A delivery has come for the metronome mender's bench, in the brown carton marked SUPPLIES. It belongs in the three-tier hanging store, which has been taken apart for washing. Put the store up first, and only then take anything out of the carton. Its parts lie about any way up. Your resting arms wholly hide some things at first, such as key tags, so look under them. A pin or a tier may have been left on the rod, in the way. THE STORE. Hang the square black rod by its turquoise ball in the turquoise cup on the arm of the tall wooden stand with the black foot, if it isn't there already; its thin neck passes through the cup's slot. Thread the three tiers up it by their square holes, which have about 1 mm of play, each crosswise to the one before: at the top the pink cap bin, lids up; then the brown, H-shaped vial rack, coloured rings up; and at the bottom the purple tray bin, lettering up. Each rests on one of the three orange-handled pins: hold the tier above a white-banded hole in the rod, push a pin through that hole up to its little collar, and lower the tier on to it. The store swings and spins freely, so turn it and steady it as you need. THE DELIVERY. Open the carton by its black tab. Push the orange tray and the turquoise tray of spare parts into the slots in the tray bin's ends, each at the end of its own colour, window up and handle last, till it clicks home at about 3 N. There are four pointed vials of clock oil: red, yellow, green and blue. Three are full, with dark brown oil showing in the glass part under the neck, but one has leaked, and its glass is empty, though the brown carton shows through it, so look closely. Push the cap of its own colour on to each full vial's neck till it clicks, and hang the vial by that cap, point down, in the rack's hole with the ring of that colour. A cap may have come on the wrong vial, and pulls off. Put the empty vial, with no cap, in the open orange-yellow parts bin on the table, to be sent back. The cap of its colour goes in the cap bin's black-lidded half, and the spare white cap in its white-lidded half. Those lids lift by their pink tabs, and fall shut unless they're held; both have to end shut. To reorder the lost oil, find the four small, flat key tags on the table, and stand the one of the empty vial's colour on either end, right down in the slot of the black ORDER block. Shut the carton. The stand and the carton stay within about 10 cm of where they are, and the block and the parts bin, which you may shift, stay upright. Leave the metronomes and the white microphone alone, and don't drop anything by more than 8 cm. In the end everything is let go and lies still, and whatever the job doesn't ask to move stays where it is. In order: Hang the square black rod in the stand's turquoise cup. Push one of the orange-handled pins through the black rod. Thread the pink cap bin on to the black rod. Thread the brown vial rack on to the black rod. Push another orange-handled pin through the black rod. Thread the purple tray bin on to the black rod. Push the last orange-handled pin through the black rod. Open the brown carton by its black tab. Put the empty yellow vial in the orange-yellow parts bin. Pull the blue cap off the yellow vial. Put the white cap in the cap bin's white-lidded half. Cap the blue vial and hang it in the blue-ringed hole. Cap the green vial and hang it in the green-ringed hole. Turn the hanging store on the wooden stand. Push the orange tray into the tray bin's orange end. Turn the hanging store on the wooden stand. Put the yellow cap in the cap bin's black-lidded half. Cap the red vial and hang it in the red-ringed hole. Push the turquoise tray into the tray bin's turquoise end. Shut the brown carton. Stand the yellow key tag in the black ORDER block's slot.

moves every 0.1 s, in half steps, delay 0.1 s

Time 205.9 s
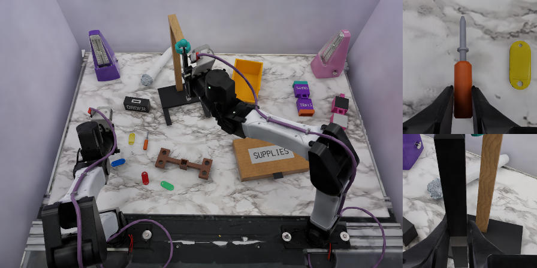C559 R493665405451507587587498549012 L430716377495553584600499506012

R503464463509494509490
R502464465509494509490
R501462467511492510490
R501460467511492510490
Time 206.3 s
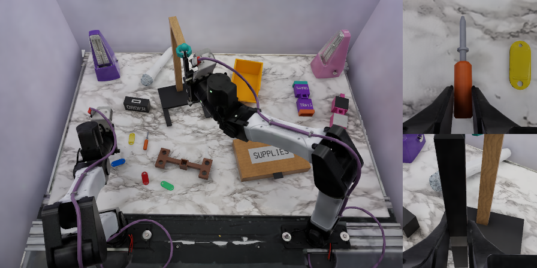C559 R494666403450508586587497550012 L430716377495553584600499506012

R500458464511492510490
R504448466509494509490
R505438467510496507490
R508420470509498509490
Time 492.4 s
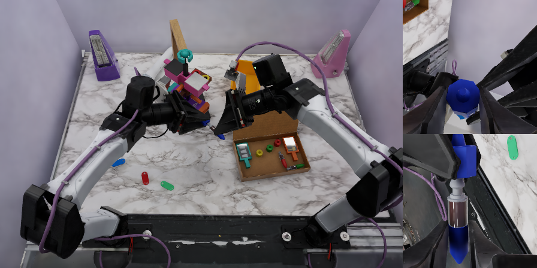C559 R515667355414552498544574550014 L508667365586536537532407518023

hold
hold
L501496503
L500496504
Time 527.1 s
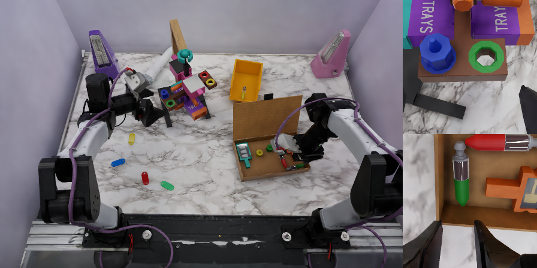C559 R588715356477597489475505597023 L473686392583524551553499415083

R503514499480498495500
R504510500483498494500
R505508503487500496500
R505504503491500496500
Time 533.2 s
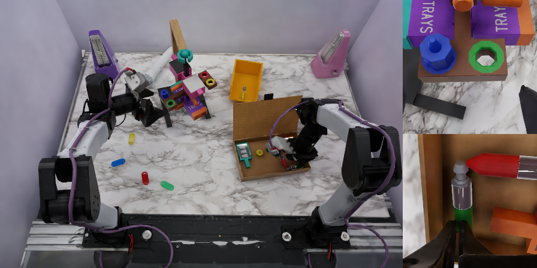C559 R589725355480595475476520595005 L473686392583524551553499415083

R498506499502498501514
R498506499
hold
hold
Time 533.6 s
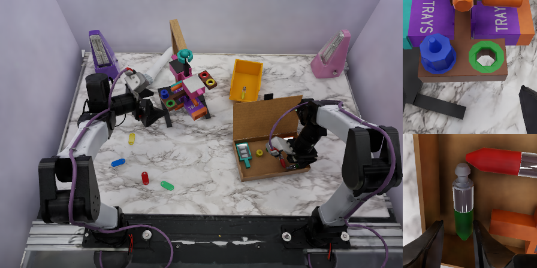C559 R589726356480595476476519595021 L473686392583524551553499415083

hold
hold
hold
R500470500
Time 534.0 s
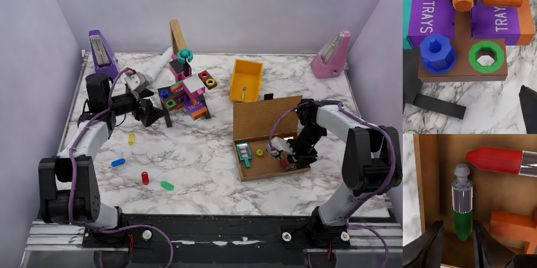C559 R589727356480595476475518595021 L473686392583524551553499415083

R500444500
R500424500499500502511
R501410503502500501511
R501428498502500501508
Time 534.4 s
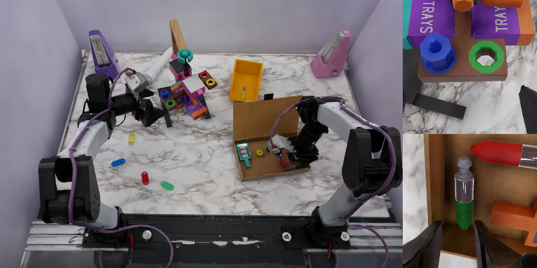C559 R589722356480595476475519595027 L473686392583524551553499415083

R500452491
R501472489
R500478496
R500480500
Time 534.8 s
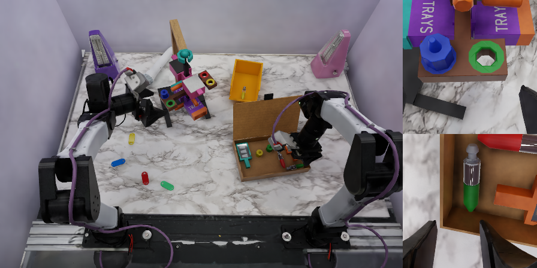C559 R589717355480595475475519595031 L473686392583524551553499415083

R499480502
R498482504
R498486504
R499492502
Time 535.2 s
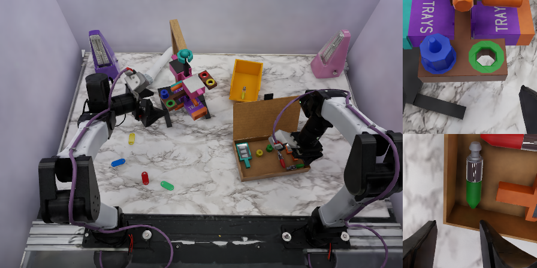C559 R589715355480595475475519595031 L473686392583524551553499415083

hold
hold
hold
hold
R499512502500502500490
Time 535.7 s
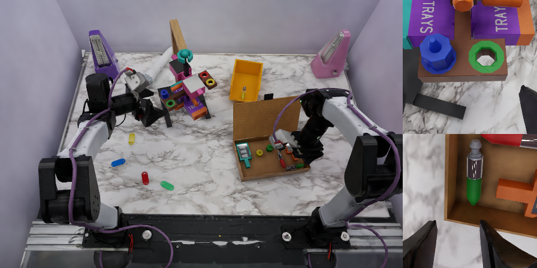C559 R589714355480595476475519595031 L473686392583524551553499415083

R499520502500502500490
R499528502500504500493
R497534501
R498538499
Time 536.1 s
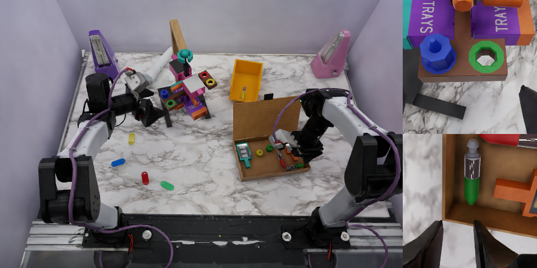C559 R589715356480595477475518595022 L473686392583524551553499415083

R499540497
R498540499
R497540496497506501500
R497534496496506500500
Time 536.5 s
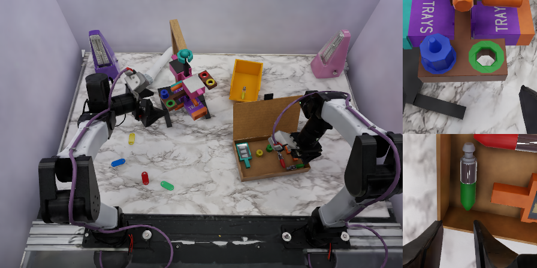C559 R589717356480595478475517595022 L473686392583524551553499415083

R497530496496506500500
R497526496496504500500
R498526495496504500500
R499526493494504499500
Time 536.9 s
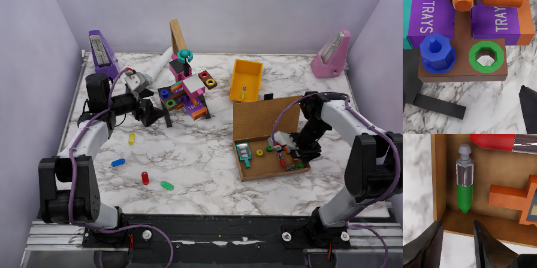C559 R589718357480596479475516596022 L473686392583524551553499415083

R499522493494504499500
R499514497
R498506499
hold
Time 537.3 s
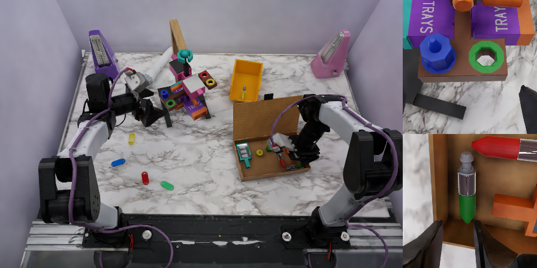C559 R589721356480595477477519596022 L473686392583524551553499415083

hold
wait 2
R501512498
R501522498
R500528500
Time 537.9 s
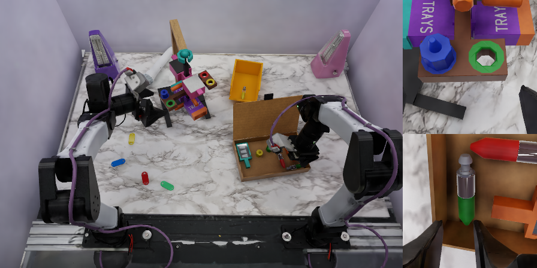C559 R588722355479595477477519596022 L473686392583524551553499415083

R500522504
R501520507
R501518507
R500520504
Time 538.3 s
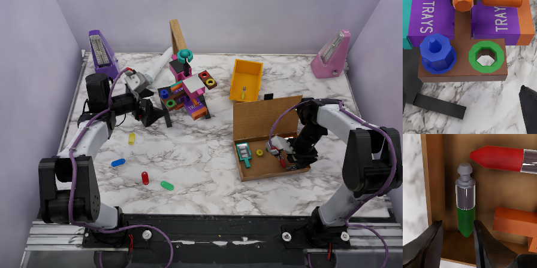C559 R588725355479595476478519596022 L473686392583524551553499415083

R500522504
R500522504
R500518504
R500512504
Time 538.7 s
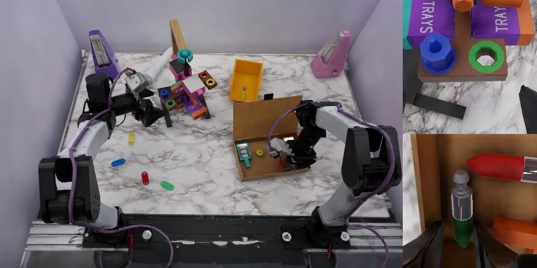C559 R588728355479595476478519596022 L473686392583524551553499415083

R500506504
R500506504
R500506504
R500506504
R500506504
R500506504
R500506504
R500502504
R500498504
R500498504
R500498504
R500498504
R500498504
R500498504
R500498504
R500498504
R500498504
R500498504502498501485
R500498504502498501485
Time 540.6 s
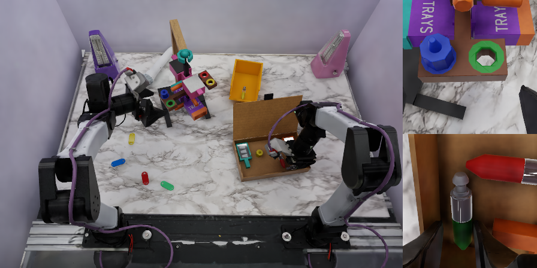C559 R588728355479595476478519596019 L473686392583524551553499415083

R500498504502498501490
R501498503502498501494
R501498503502500501494
R501498503502500501494
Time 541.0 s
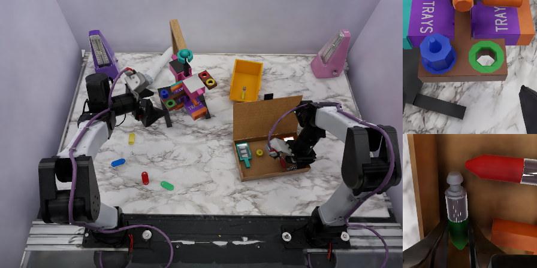C559 R588728355479595476477519596013 L473686392583524551553499415083

R501498503
R501498503
R501498503
R501498503
R501498503
R501498503
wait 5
R499474502
R501450503
R499430502
R501418498
R501438489
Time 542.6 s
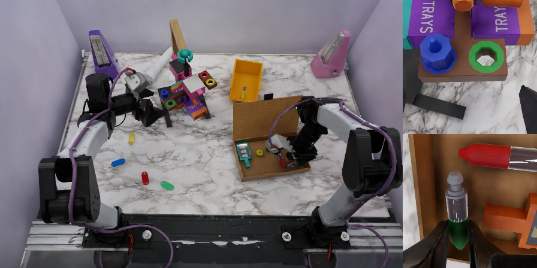C559 R588723357479596479477516596013 L473686392583524551553499415083

R503464481492500498490
R502484479489500499490
R502490483492500498490
R501492489494500499490
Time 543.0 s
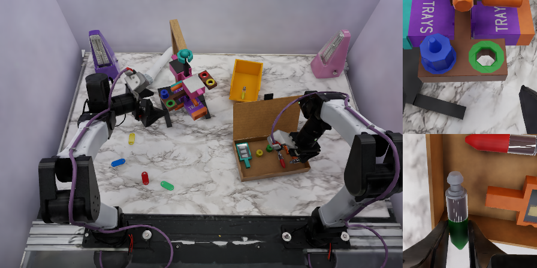C559 R588718357479595479477516596013 L473686392583524551553499415083

R502492492
R501492494
R501494498
hold
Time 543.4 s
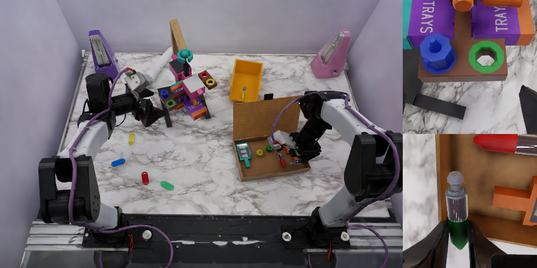C559 R588717356479595477477518596013 L473686392583524551553499415083

hold
hold
hold
hold
R515502474 L497502474498500504470
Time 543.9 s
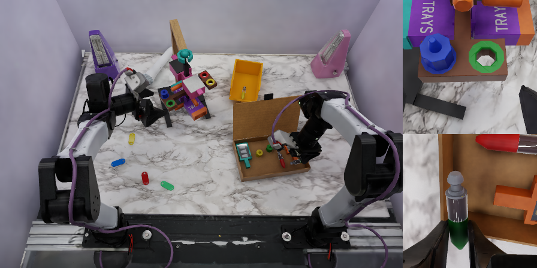C559 R588717356479595476477519596013 L473686392583524551553499415083

R529502447496498498490 L496504449496500507470
R539504421495498497490 L495508424495500511478
R537504422496498496490 L494514432492500512500
R538504419496496496490 L499524426488500512500
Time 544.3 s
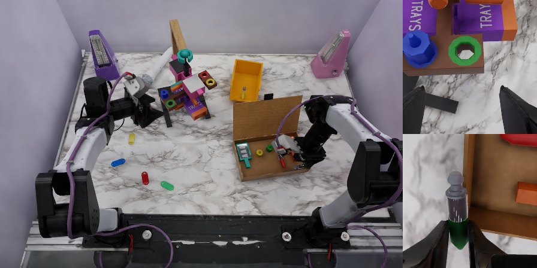C559 R591716350478595477478518596013 L473683386582525551552502415054

R538506414496494496490 L506536420482502513500
R541508413493496496490 L510544413480502513500
R542510407493494496490 L525538419480504513500
R541514404493494496490 L537540429480502513500
